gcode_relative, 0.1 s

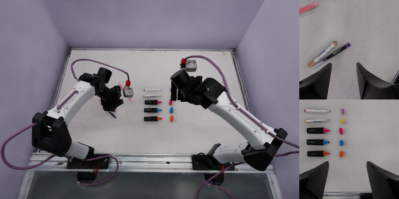R 245 -141 266, 67 -1 -74, 1 -100 2, 69. L 253 191 129, 9 -37 -93, -97 -25 1, 43. Camera -157 2 954, 48 1 -88, 1 -100 0

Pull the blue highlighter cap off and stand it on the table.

T1 G91 G1 X-0.2 Y0.0 Z-0.5 A0.0 B0.2 C-0.1 S70.0
T2 G91 G1 X0.0 Y0.0 Z0.0 A0.0 B0.0 C0.0 S44.0
